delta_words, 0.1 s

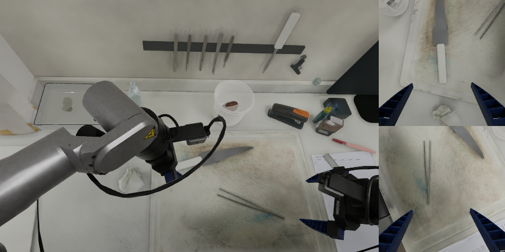R 359 600 104, -39 90 16, 37 -1 93, 101. L 5 598 212, 33 94 10, 28 0 -96, 101. Camera 722, 7 89 45, 100 -8 0

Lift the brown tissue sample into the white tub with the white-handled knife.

done
